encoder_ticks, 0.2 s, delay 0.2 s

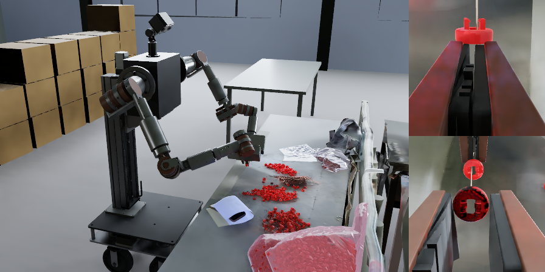R joints -57 63 73 -85 78 89 -61, 597 -151 133, -6 71 -70, 100 9 0, 12. L joints -124 -93 142 -82 -40 61 20, 589 -72 87, 6 -71 -71, -100 -9 0, 1. Torso joints 481. Base. Head 0 50. Camera 953 -1799 866, -30 89 -34, 95 32 0
1400,2762,2873,1079,2932,3059,1350,12,639,986,3660,1113,1588,2742,2278,1,481,0,0,2048,2048,2617

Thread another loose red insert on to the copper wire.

1398,2770,2868,1084,2924,3051,1346,0,639,986,3660,1113,1588,2742,2278,0,481,0,0,2048,2048,2616
